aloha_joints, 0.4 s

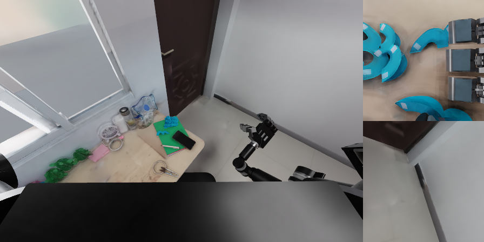R joints 106 -69 -126 -35 95 -93 -14, 533 -470 96, 64 19 -75, -21 98 6, 114, tips -111 -40 144, -162 -174 130, -136 -195 131, -109 -214 123. L joints -49 -33 5 98 94 -104 75, 16 534 19, -30 46 -84, 95 26 -19, 33, tips -110 68 129, -103 105 128, -79 124 128, -56 143 122. Torso joints 12. Base. Camera 43 -1 818, 59 0 -81, 0 -100 -1
[-0.860, -0.577, 0.096, 1.716, 1.646, -1.814, 1.308, 0.29, -0.110, 0.068, 0.129, -0.103, 0.105, 0.128, -0.079, 0.124, 0.128, -0.056, 0.143, 0.122, 1.843, -1.204, -2.191, -0.605, 1.653, -1.620, -0.250, 1.00, -0.111, -0.040, 0.144, -0.162, -0.174, 0.130, -0.136, -0.195, 0.131, -0.109, -0.214, 0.123, 0.012, 0.000, 0.000, 0.000]

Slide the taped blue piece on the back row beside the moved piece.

[-0.884, -0.563, 0.085, 1.717, 1.614, -1.783, 1.282, 0.12, -0.110, 0.072, 0.125, -0.090, 0.089, 0.120, -0.067, 0.107, 0.120, -0.044, 0.125, 0.113, 1.843, -1.204, -2.191, -0.605, 1.653, -1.620, -0.250, 1.00, -0.112, -0.040, 0.144, -0.162, -0.174, 0.130, -0.136, -0.195, 0.131, -0.109, -0.214, 0.123, 0.012, 0.000, 0.000, 0.000]
